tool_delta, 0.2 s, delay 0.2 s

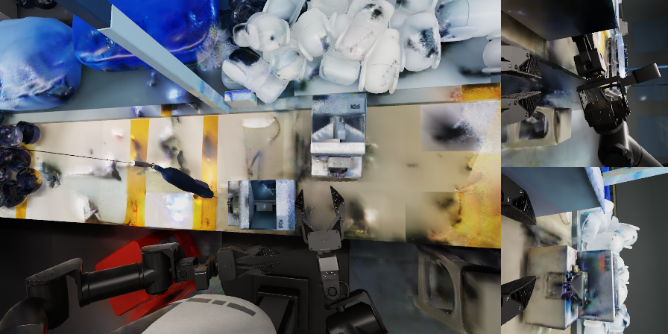R -36 807 -4, -13 22 97, 99 5 12, 72. L -153 821 -200, 97 22 11, 10 6 -99, 18. Camera 849, -27 96 7, 96 27 0

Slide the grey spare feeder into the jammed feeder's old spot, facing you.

R522532457501500500520 L500500500500500500501
